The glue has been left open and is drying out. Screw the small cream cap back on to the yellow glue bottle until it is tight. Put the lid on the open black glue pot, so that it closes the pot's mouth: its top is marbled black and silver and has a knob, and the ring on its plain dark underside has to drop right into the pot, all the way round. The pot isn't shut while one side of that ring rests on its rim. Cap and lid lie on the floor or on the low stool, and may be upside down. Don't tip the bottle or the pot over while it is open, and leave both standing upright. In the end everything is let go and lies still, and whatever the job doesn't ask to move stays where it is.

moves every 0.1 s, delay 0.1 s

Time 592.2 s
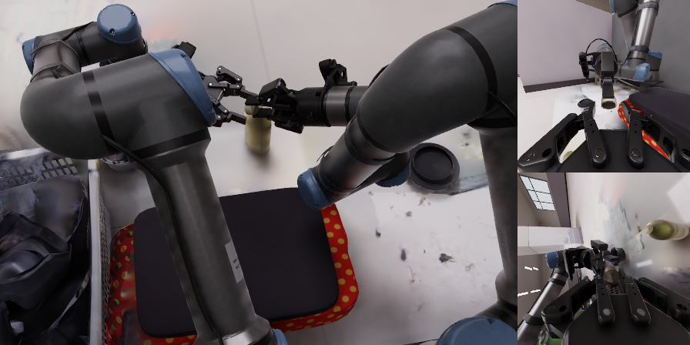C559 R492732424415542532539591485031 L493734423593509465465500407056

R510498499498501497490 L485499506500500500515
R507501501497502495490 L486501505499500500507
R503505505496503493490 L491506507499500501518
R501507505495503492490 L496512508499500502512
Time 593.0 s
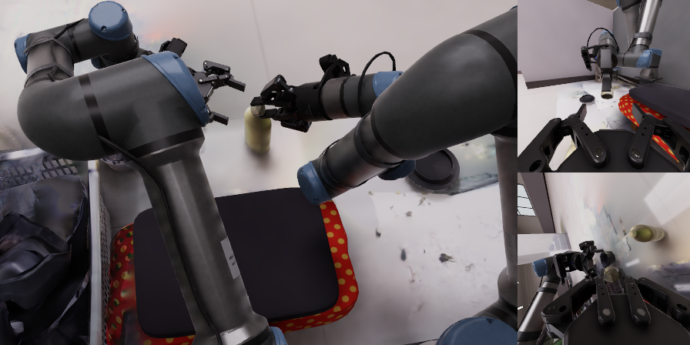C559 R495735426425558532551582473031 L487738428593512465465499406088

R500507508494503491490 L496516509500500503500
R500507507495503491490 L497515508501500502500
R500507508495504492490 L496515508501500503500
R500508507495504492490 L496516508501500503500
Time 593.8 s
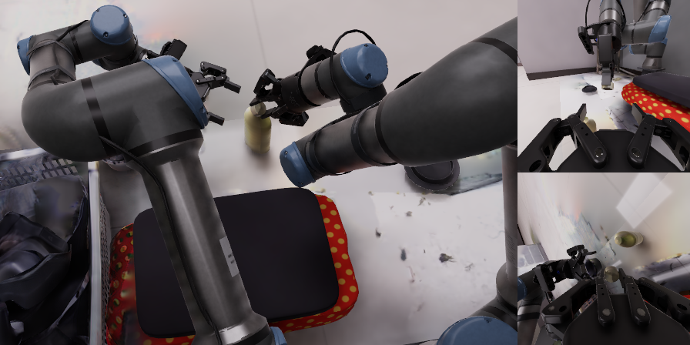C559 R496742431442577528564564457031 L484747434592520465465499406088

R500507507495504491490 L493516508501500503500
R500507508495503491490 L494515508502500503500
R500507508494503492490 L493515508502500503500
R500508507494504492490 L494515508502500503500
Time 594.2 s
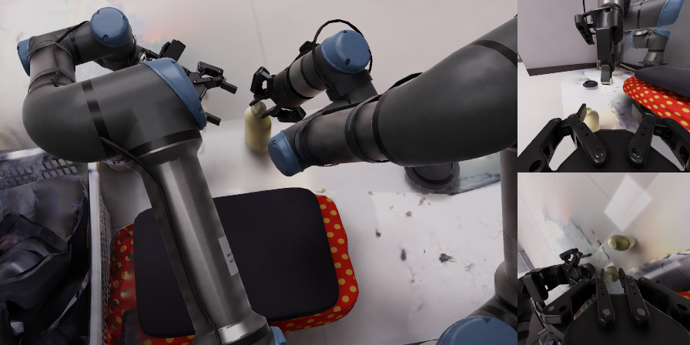C559 R496745433453585525569553450031 L482752437591524466465500406088

R500508507494504492490 L493516508501500504500
R500509506495504491490 L494515508501500504500
R500509507495503491490 L494515508501500504500
R500509506494504491490 L495515509502500503500
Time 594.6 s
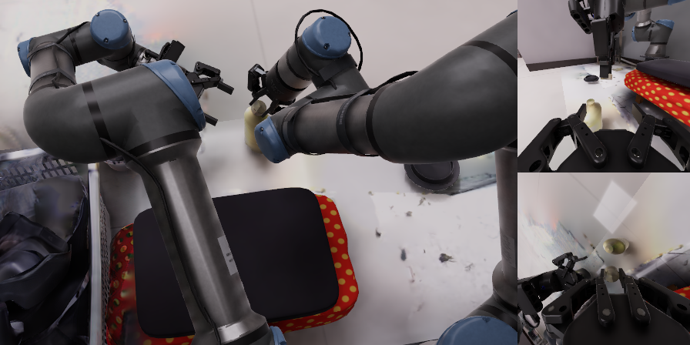C559 R496748435462590521571543444031 L479756440590529466465500406088

R500509507494504492490 L495516509502500503500
R500509507494504492490 L495516508502501503500
R501509507494503492490 L496516508501501504500
R500509507494503491490 L498516508501501504500
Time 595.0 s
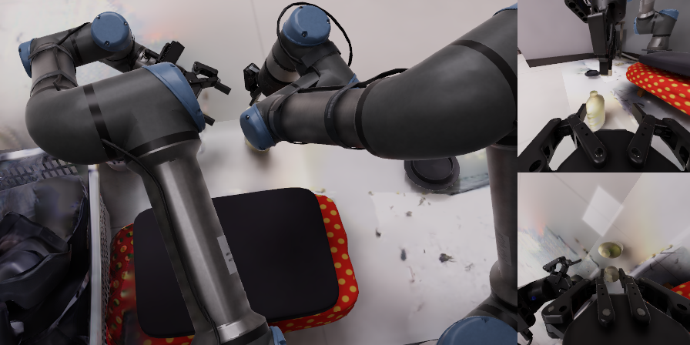C559 R496752438474596515572529437031 L477761443588534467464501407088

R500509507494504491490 L499517508501500504500
R500509507495504492490 L499516507502500503500
R501508507495503493490 L501516508502500503500
R501508507495503493490 L503516508501501503500
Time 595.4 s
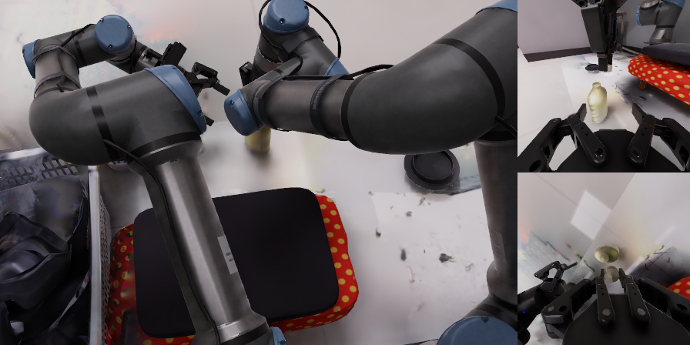C559 R496755440485599509571517432031 L476766446586539467464501407088

R500507508495503493490 L504517507501501503500
R500507507496503493490 L503515506
R500506507496502494490 L504514505501500502500
R501506506497502495490 L505513505500500502500
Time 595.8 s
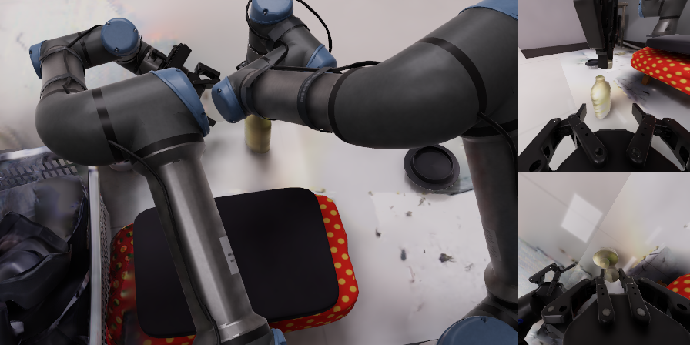C559 R496757443494600504570507429031 L477771449584542467463502407088

R501505505497502496490 L505511504
R501504505498501497490 L505510503500501502500
R501502506 L504510503
R501502506 L505510503
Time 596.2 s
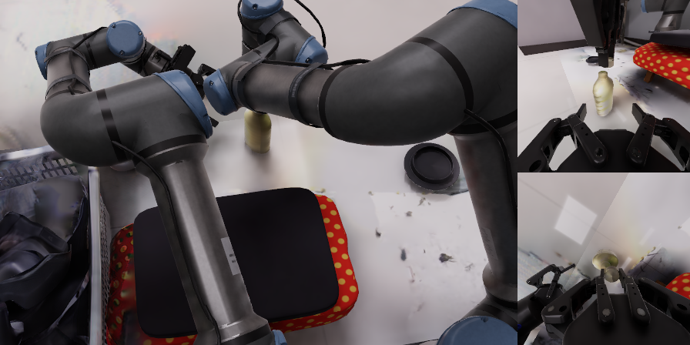C559 R497759445499600500569501427031 L478774451583545467463501407088

R502502505499501499490 L504508502
R501501504 L505507501500500501500
R501501505 L505507501
R501501505 L505507501
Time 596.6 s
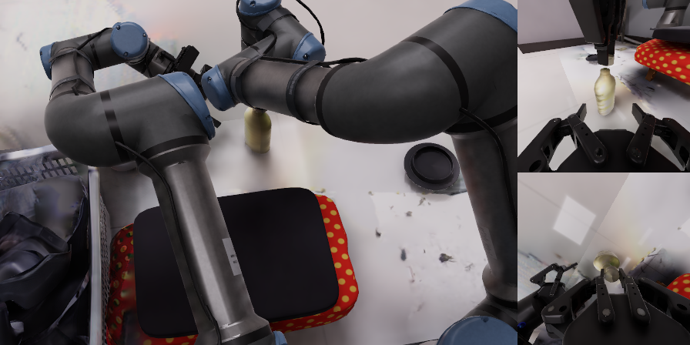C559 R497759446500600500568500427031 L480776451583546467462501407088

R501501505 L504505502
R501500504 L504506501
R502500503 L504506501
R502501503 L504505500499500501500
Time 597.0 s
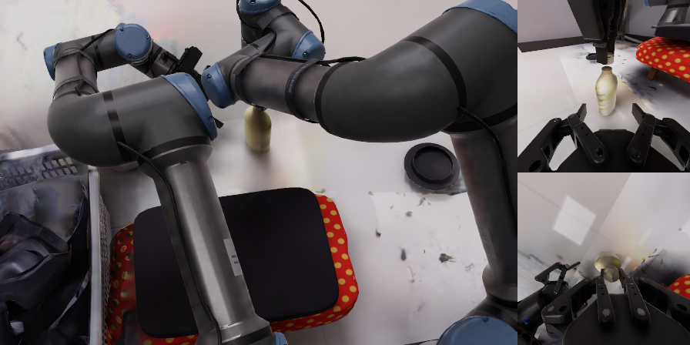C559 R497759448500600500568500427031 L481778452582546467462501407088

R501501502 L504505500
L503504500
L503504500
L503504500
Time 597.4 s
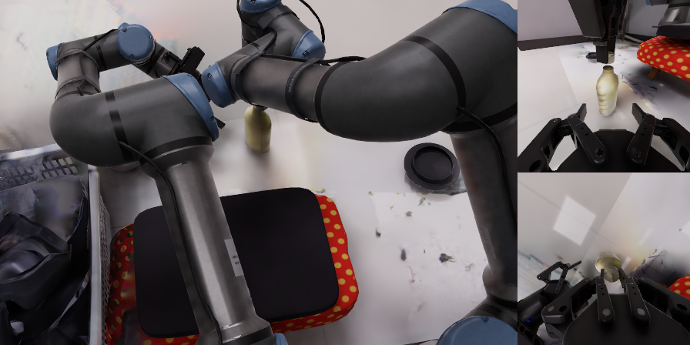C559 R497760448500600500568500427031 L482778452582547467462500407088

L504505500
L504505500
L503505500
L503504500
